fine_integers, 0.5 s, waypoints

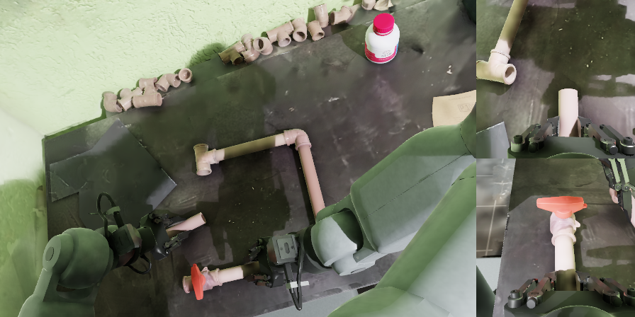R 217 -66 17, 9 68 -73, 100 -6 7, 26. L 346 35 25, 30 -39 -87, -95 -15 -26, 25. Camera 76 -244 847, 42 14 -90, -24 -94 -26
21733,-6573,1727,-18396,-17839,-8007,2557,34624,3478,2502,21885,-19810,7577,2527

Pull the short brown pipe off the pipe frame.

21733,-6555,1730,-18386,-17837,-8015,0,35964,1421,2191,22307,-19490,7469,0
